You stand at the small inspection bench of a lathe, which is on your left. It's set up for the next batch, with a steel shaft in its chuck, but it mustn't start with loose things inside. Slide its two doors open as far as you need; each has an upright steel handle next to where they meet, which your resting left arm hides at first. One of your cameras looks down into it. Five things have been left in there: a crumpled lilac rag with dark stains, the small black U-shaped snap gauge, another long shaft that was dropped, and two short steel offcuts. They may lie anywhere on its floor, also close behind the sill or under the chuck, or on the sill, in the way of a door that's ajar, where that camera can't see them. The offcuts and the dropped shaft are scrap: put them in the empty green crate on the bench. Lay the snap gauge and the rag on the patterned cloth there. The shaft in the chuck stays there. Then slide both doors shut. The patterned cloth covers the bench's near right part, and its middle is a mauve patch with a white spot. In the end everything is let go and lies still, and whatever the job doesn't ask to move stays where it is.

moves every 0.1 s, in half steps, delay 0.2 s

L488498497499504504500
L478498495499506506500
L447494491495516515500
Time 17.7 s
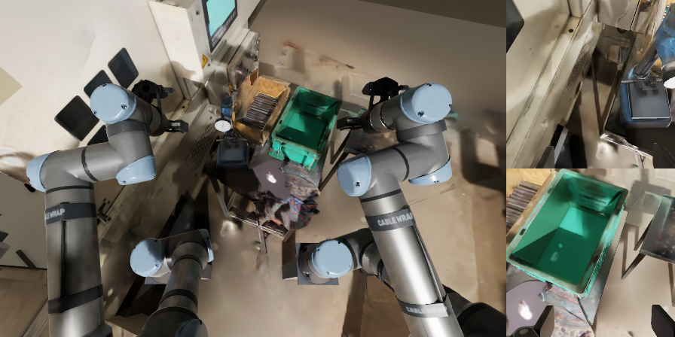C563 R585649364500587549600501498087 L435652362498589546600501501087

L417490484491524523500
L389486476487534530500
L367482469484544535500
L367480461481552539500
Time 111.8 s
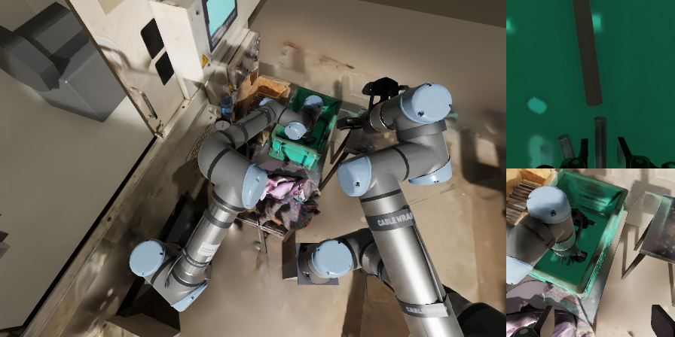C563 R585649364500587549600501498087 L564750412500600500591500459029

L483362502502506498500
L469330501504510499500
L449308497506516499500
L433294496508520500500
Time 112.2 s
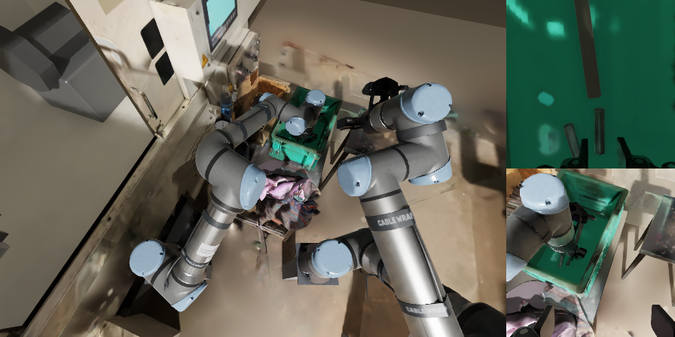C563 R585649364500587549600501498087 L563738412500600500591500458029

L416290490510526500500
L403292485510530502500
L388300478509534504500
L377306473509538506500
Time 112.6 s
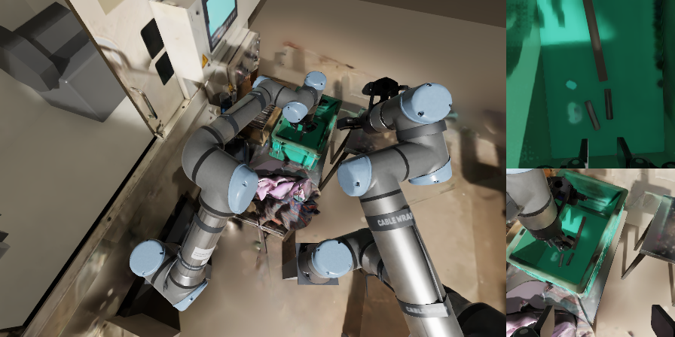C563 R585649364500587549600501498087 L554710411500600504586502449029

L363316470507544508500
L353324468504550509500
L341334468504554511500
L331342468501558513500
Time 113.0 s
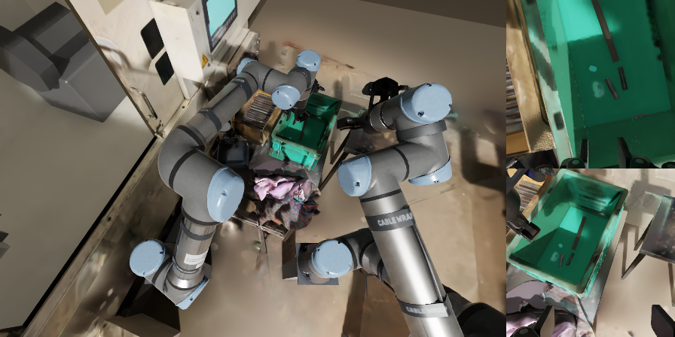C563 R585649364500587549600501498087 L540690408499600507577506436029

L323354468501560513500
L315364468501560513500
L306378468499562512500
L300388469499562514500
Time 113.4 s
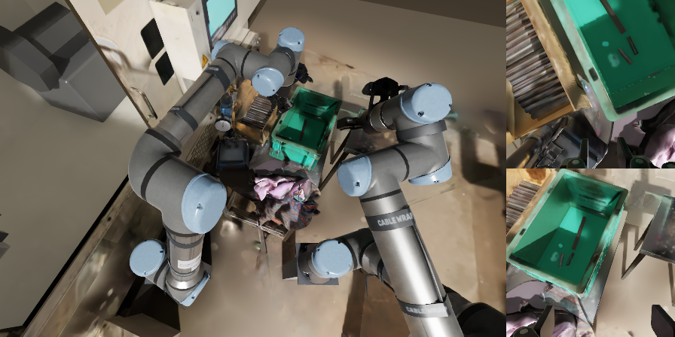C563 R585649364500587549600501498087 L520671405496600509559510420029

L291404471497564514500
L285418472497564516500
L278434475494562517500
L276446476492562517500
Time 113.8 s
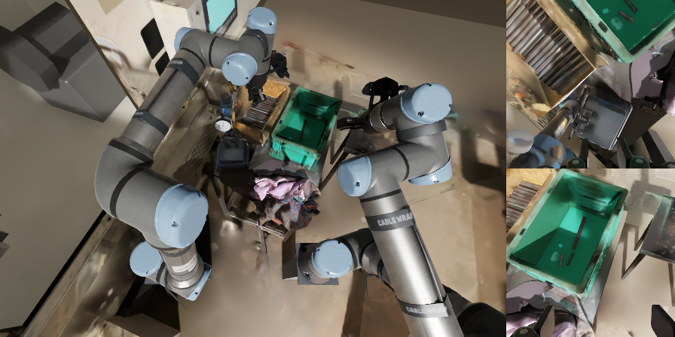C563 R585649364500587549600501498087 L496658401492599510535512407029

L272458477490560516500
L272466477488560516500
L270472477488558516500
L270476477488558516500
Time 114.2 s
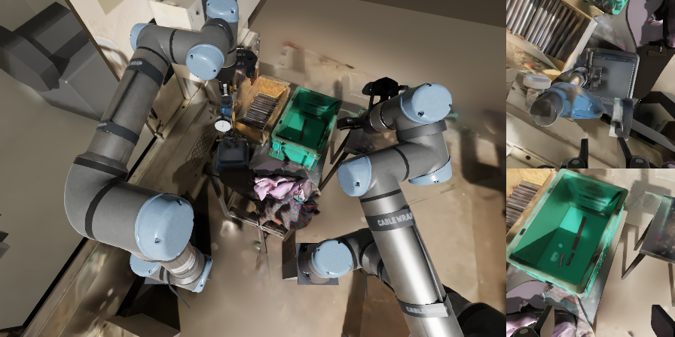C563 R585649364500587549600501498087 L469651399488599509510510401029

L269478479488556516500
L271482481488556516500
L288488487490550516500
L306492491491542514500
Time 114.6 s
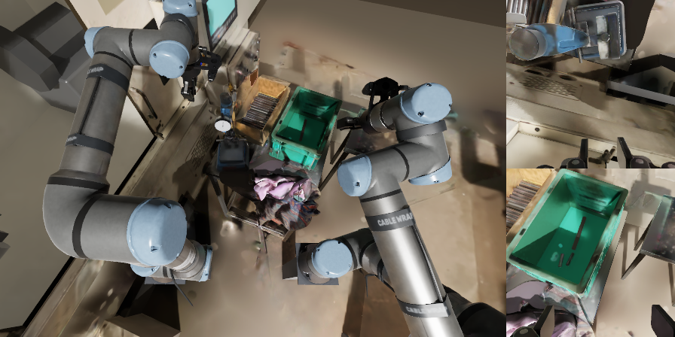C563 R585649364500587549600501498087 L442648397484598508485505401029

L345500497494530511500
L381506501496520507500
L421506504497512503500
L453506502500506502500
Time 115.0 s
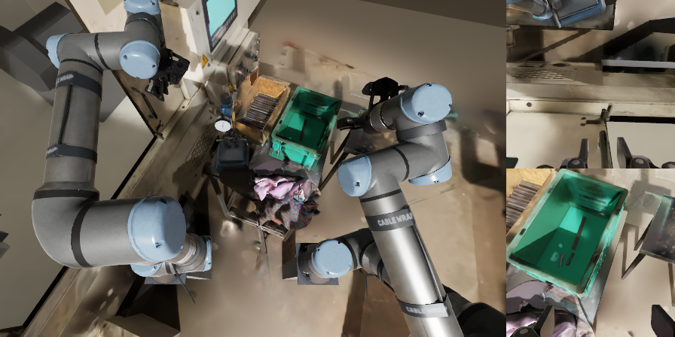C563 R585649364500587549600501498087 L420648396479598508469501405029

L473504500
L486502499
L494502499
hold
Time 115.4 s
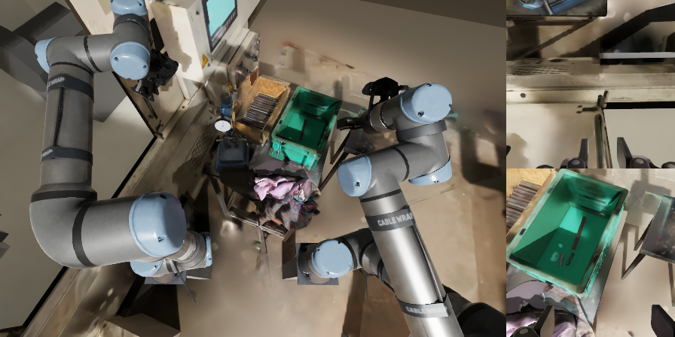C563 R585649364500587549600501498087 L414648397479597508466500406029

hold
hold
L489504504
L478508506
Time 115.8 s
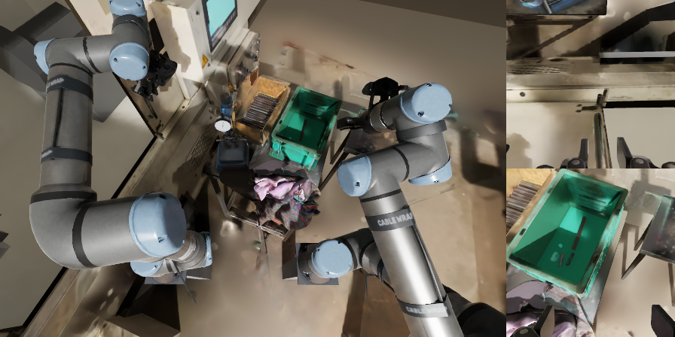C563 R585649364500587549600501498087 L413649396479597508466500406029

L458514513
L442522520
L440522520
L445522517
L459516508
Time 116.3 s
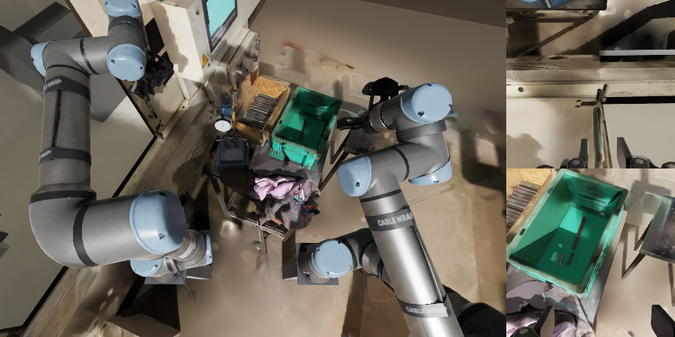C563 R585649364500587549600501498087 L409650398479597508466501406029

L472510498
L482506488
L486504481
L484500462
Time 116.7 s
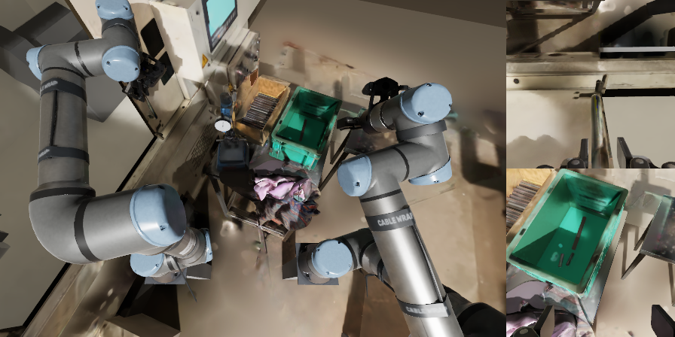C563 R585649364500587549600501498087 L404652399479597508466500406029

L481500447
L469500418
L461500395
L453500369
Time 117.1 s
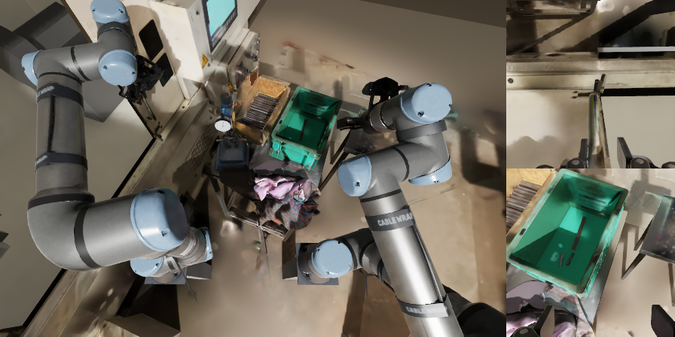C563 R585649364500587549600501498087 L402652394479597508466501406030

L445500349
L439500335
L437500327
L438500325
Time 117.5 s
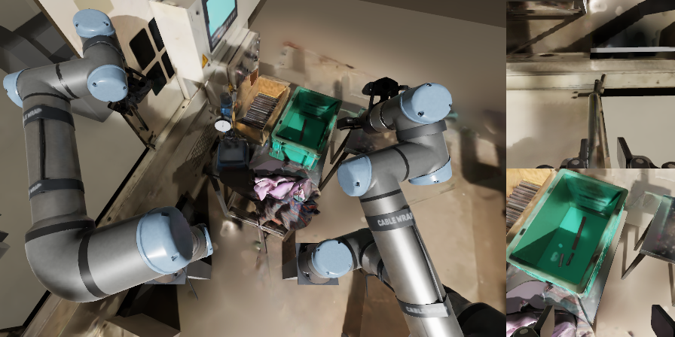C563 R585649364500587549600501498087 L396652378479597508466501406030

L438502323
L438502323
L440502323
L440502323
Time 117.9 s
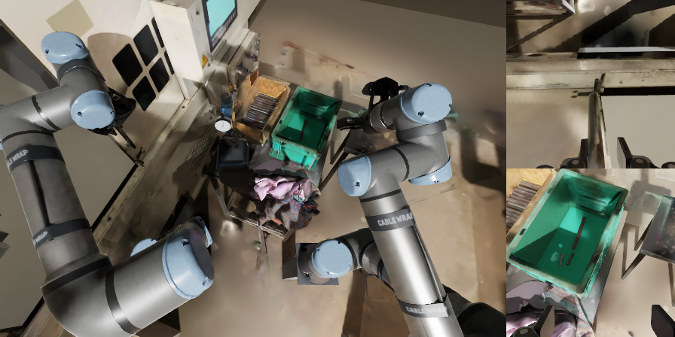C563 R585649364500587549600501498087 L388652357479597508466501406030

L440502323
L440502323
L440502325
L442502332
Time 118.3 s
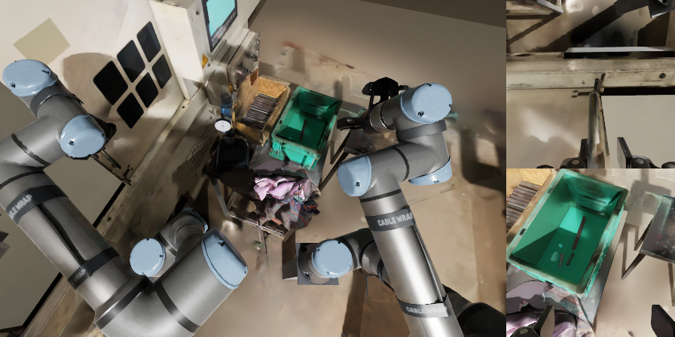C563 R585649364500587549600501498087 L380652335479597508466501406030

L446502341
L457502368
L466502392
L478500424
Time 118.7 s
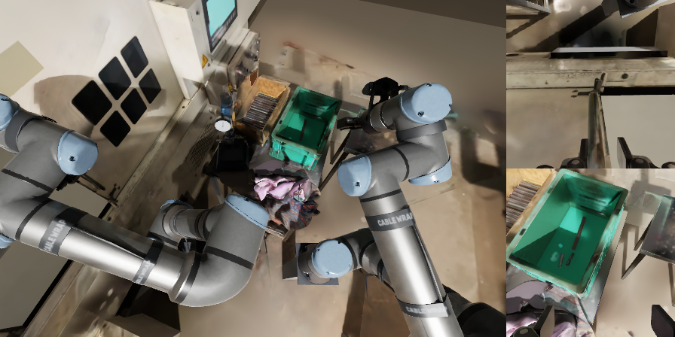C563 R585649364500587549600501498087 L373652315479597508466500406030

L485500448
L490500463
L492500472
L494500480
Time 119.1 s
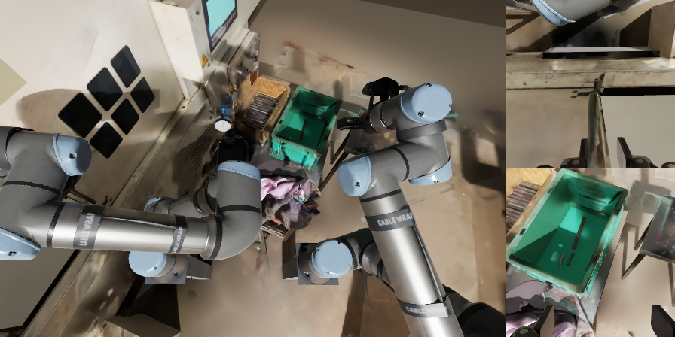C563 R585649364500587549600501498087 L370652306479597508466500406030

L497500487
L497498493
hold
hold
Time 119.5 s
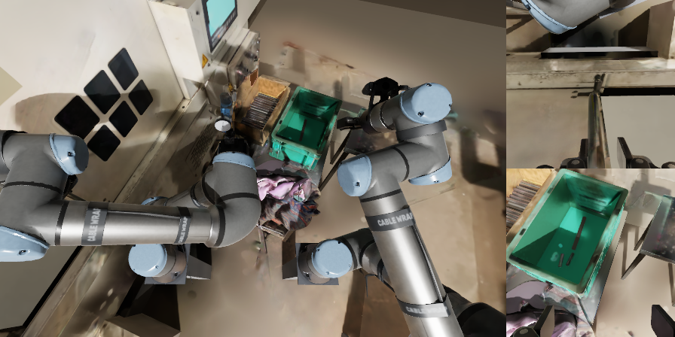C563 R585649364500587549600501498087 L369652304479597508466501406030

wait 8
L502498502
L505496507
L509474508
L513452507
L518426502
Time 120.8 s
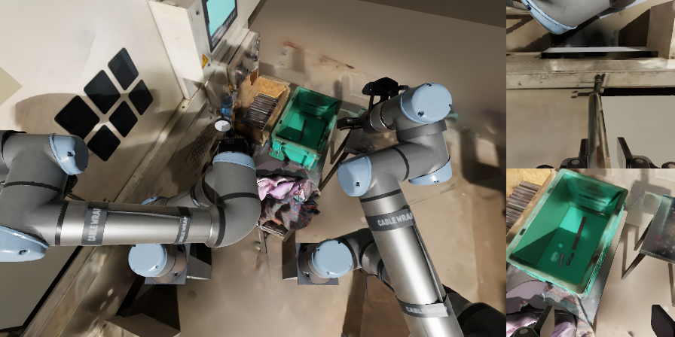C563 R585649364500587549600501498087 L370652305479597508466500406029

L523408499
L524420485497504495500
L522438472496506491500
L511458441491506486500
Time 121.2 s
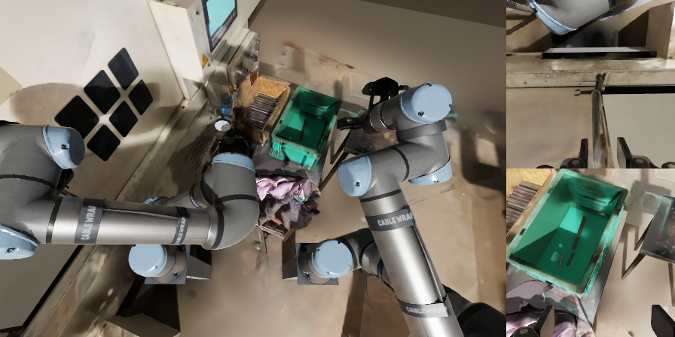C563 R585649364500587549600501498087 L372643305479597508466500406029

L499472412485506483500
L480462373482502480500
L466448343478498479500
L455432320482496478500
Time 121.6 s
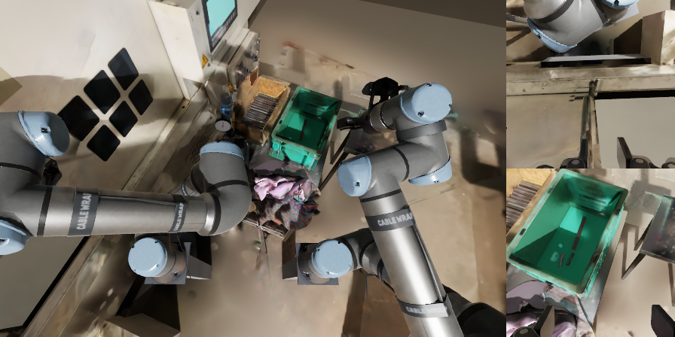C563 R585649364500587549600501498087 L373638297484599504464498407029

L448424307487496477500
L445414300493500476500
L444410296497504475500
L453404293504506472500
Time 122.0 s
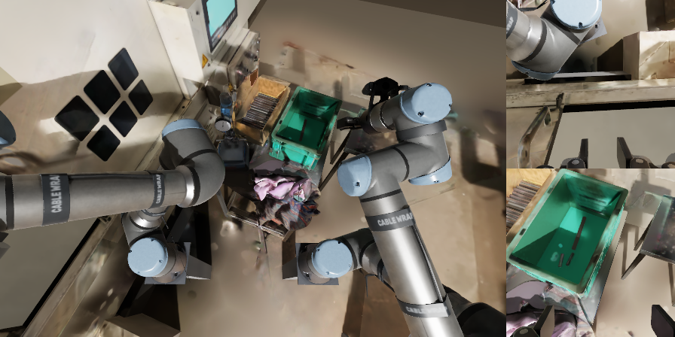C563 R585649364500587549600501498087 L367630276493600496465494407029

L461400291510506472500
L470404289522496476500
L475410286531488480500
L479420283537478492500
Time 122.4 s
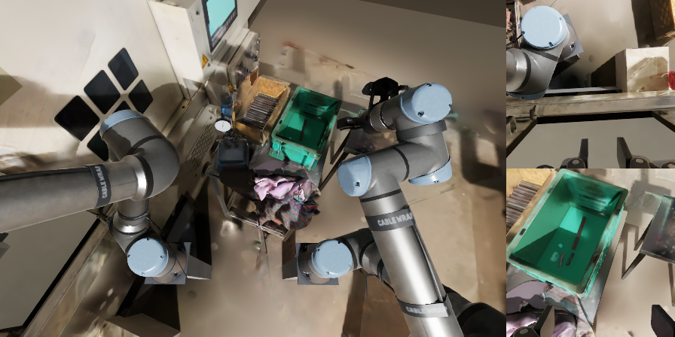C563 R585649364500587549600501498087 L361619251505600498463500407029

L482430281540470503500
L474434298530476521500
L464436314517482534500
L447434356499496545500
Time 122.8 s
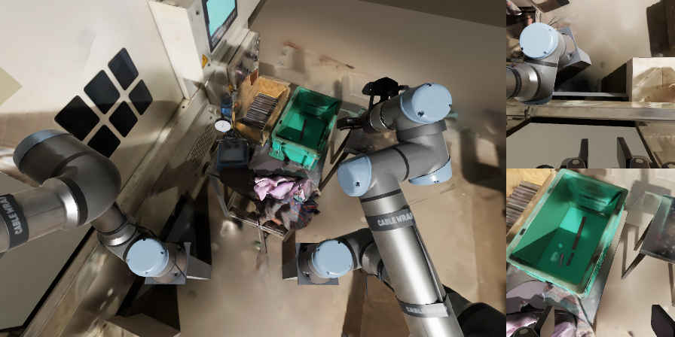C563 R585649364500587549600501498087 L358609226507599514471515405029

L433430391483506552500
L433442432478512544500
L435454461478512534500
L451470479485510523500
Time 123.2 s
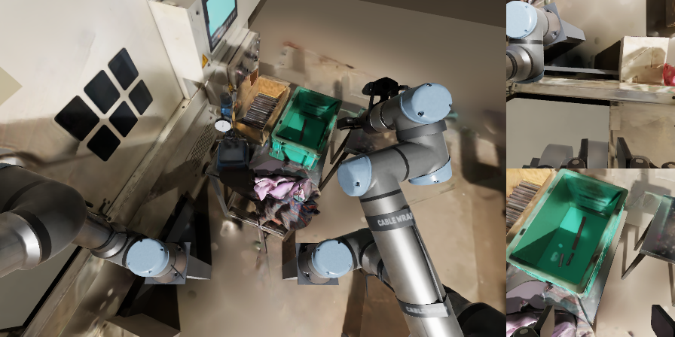C563 R585649364500587549600501498087 L351601209488598513471509405029

L467480491489506512500
L480488498494504507500
L490494500
L494496501
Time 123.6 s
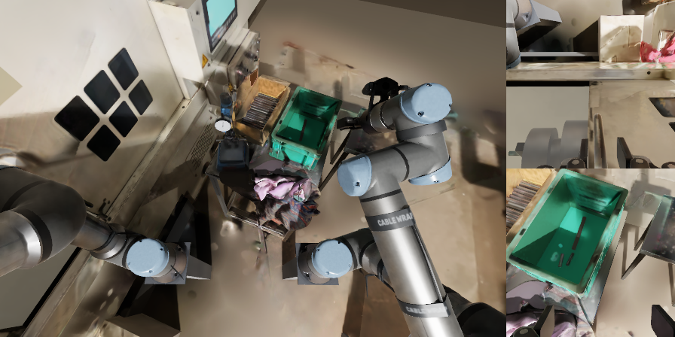C563 R585649364500587549600501498087 L346598206480598508467500406029

L498498502
hold
hold
L490504506
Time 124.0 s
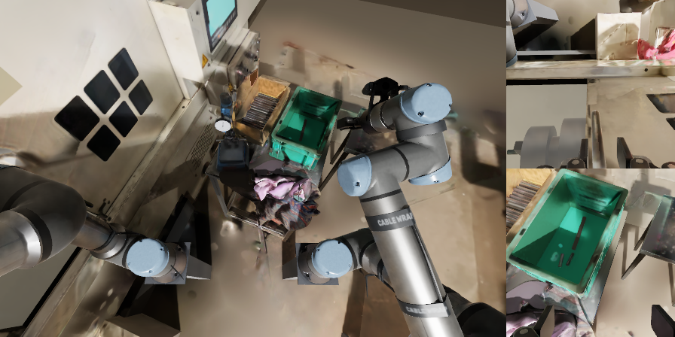C563 R585649364500587549600501498087 L345598206479598507466500406029

L479508510
L459518518
L442526524
L443526527
L448522524
L466516523
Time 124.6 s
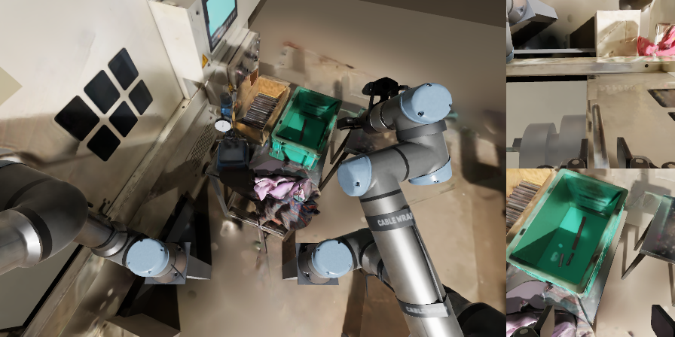C563 R585649364500587549600501498087 L340599209479598507466499406029

L483510521
L497508524
L504506528
L513504544
